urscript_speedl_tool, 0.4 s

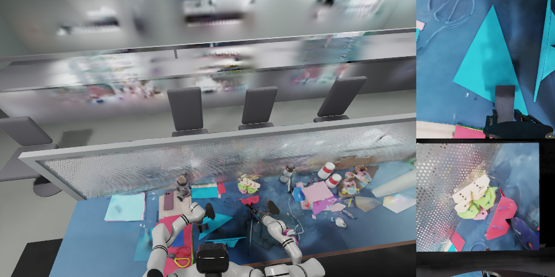R 260 1278 474, -24 77 58, 59 60 -55, 65. L -89 1328 371, -1 100 0, 25 0 -97, 38. Camera 1375, -2 74 67, 100 3 0

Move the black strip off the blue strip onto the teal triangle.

speedl(in_tool([0.137, 0.032, 0.017, -0.04, 0.19, 0.49]), a=5) # right
rq_move(0) # right
speedl(in_tool([0.046, -0.001, 0.062, 0.00, 0.01, 0.01]), a=5) # left
rq_move(127) # left
